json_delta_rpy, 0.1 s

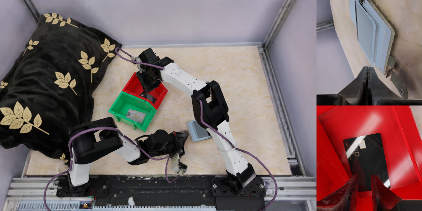R 428 58 66, 29 43 -86, 62 -76 -17, 16. L 202 -116 47, 27 -86 -42, -13 40 -91, 0. Camera -161 -34 953, 49 4 -87, 0 -100 -4

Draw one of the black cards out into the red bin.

{}
